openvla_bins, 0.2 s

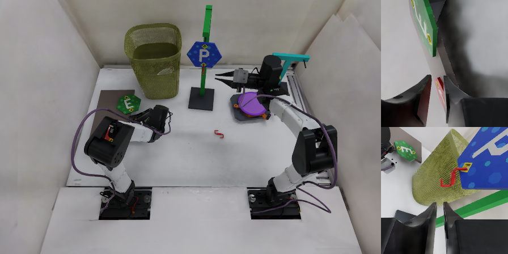R 107 -194 840, -98 -14 11, 10 -96 -26, 11. L -272 -40 1023, -59 -40 70, 25 73 63, 16. Camera 943, 0 -50 -87

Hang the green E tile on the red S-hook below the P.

128 128 128 128 128 128 31 135 128 133 137 116 140 46
